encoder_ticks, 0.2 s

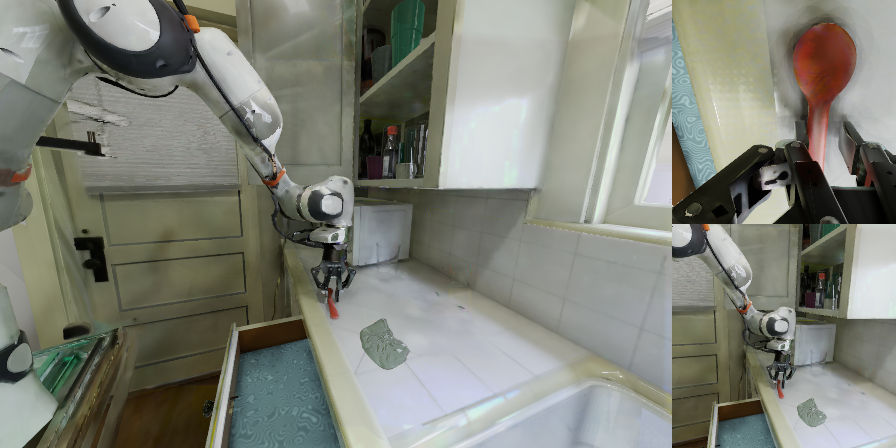R joints -9 32 12 -109 -14 132 122, 596 9 21, -12 -7 -99, 93 -37 -9, 29. Camera 289 -475 353, 54 82 -19, 83 -55 1
1948,2415,2179,813,1888,3551,3439,29

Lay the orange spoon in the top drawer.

1948,2415,2179,813,1888,3551,3438,0
